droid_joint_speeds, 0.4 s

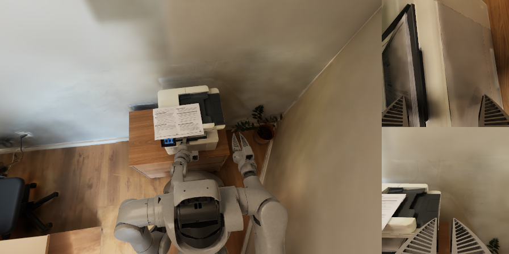R joints -127 3 9 -163 5 -17 6, 340 -259 423, 93 0 -37, 1 -100 1, 22. L joints 83 -4 25 -115 105 11 -41, 417 28 165, 69 -13 -71, -70 10 -70, 119. Camera -5 8 1465, 38 -2 -93, -10 -100 -2

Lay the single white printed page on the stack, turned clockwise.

[0.00, 0.00, 0.00, 0.00, 0.00, 0.00, 0.00, 0.80, 0.10, 0.03, 0.03, -0.08, 0.02, 0.02, 0.02, 0.00]
